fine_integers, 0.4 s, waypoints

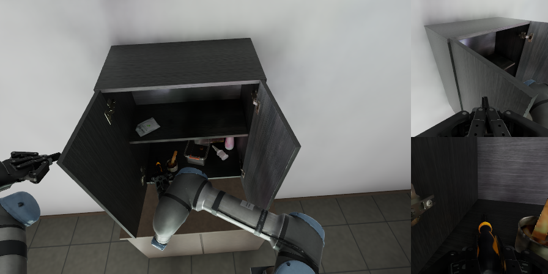R 648 209 20, 91 26 -31, 27 -96 0, 31. L 330 359 651, 68 -57 -46, -64 -77 0, 0. Camera -44 -53 1156, 63 -2 -78, -6 -100 -3
64784,20855,2011,-24001,-3333,-17348,3051,32951,35899,65137,22725,-8234,13845,24

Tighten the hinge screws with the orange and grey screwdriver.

64783,20866,2024,-24004,-3339,-17348,4410,32971,35866,65148,22697,-8230,13844,3
